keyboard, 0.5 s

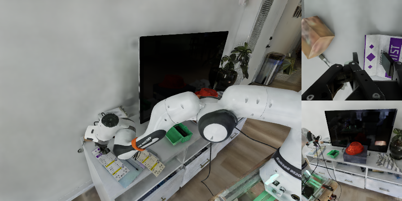R -269 707 584, -35 89 30, 67 46 -59, 43. Camera 731, 3 53 85, 100 -5 0

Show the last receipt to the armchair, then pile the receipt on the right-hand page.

> d18 f3 s15 k5 l6 x1
